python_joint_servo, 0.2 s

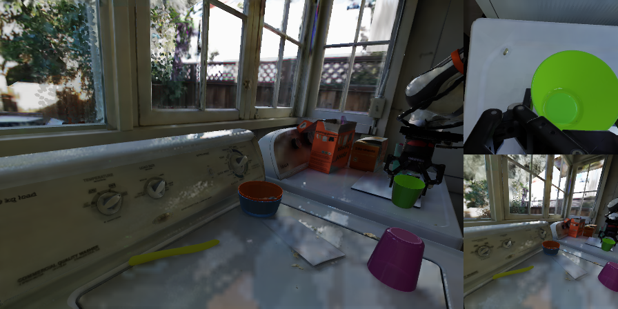R joints -12 26 -11 -109 29 115 33, 540 -132 57, -11 43 -89, 96 28 2, 73. Camera 346 690 306, 77 -58 -26, -58 -81 7
arm.servo_j([-0.206, 0.455, -0.196, -1.907, 0.505, 2.015, 0.581])
arm.gripper.move(0.073)

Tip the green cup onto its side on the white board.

arm.servo_j([-0.057, 0.262, -0.238, -2.169, 0.324, 2.300, 0.774])
arm.gripper.move(0.034)
